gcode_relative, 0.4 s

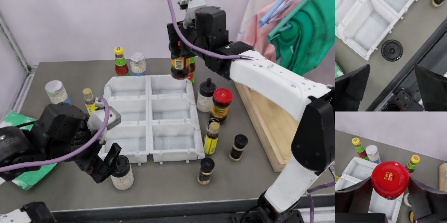R 457 -91 310, 91 31 -28, 33 -94 2, 67. L 148 132 185, 46 -54 -71, -76 -65 -1, 87. Camera -197 -7 765, 64 -4 -76, -6 -100 0

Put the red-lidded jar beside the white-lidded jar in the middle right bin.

T1 G91 G1 X-28.1 Y-4.3 Z-12.9 A-0.3 B0.3 C0.5 S25.9
